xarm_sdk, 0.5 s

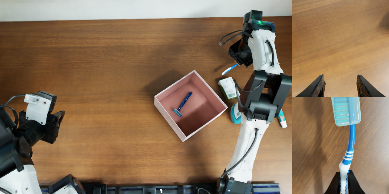R 498 -376 54, 11 -16 -98, -84 -55 0, 8. L 224 272 250, 70 -24 -68, -32 -95 0, 35. Camera -1 7 920, 37 0 -93, -1 -100 -1
right.set_servo_cartesian([497.6, -375.6, 54.0, -179.9, -11.3, -56.8])
right.set_gripper_position(71)
left.set_servo_cartesian([224.1, 272.3, 249.7, 179.8, -47.5, -18.6])
left.set_gripper_position(302)

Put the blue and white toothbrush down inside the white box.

right.set_servo_cartesian([499.6, -376.1, 66.2, -178.8, -12.3, -57.0])
right.set_gripper_position(0)
left.set_servo_cartesian([224.0, 272.1, 250.0, 179.8, -47.5, -18.6])
left.set_gripper_position(306)
